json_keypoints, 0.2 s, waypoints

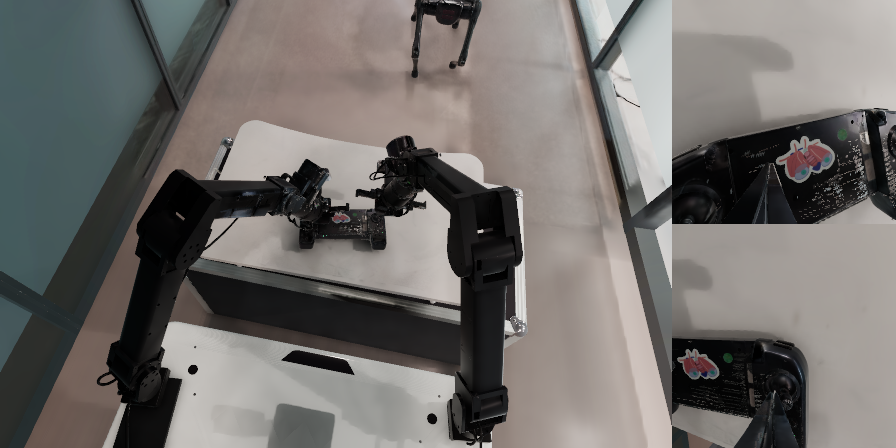R 441 -121 64, 11 27 -96, 4 -96 -26, 0. L 432 8 40, 38 -34 -86, -6 -94 35, 0. Camera -91 -45 904, 50 3 -86, 10 -100 3
{"right": {"points": [427.3, -153.4, 178.7, 440.3, -111.8, 66.5, 441.1, -131.1, 61.2]}, "left": {"points": [387.4, 49.1, 143.2, 431.8, -1.5, 43.3, 433.1, 17.3, 36.4]}}

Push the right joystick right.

{"right": {"points": [427.1, -153.1, 177.4, 440.0, -110.6, 65.5, 440.8, -129.9, 60.1]}, "left": {"points": [384.7, 48.5, 141.4, 426.2, -1.5, 40.0, 427.5, 17.3, 33.2]}}
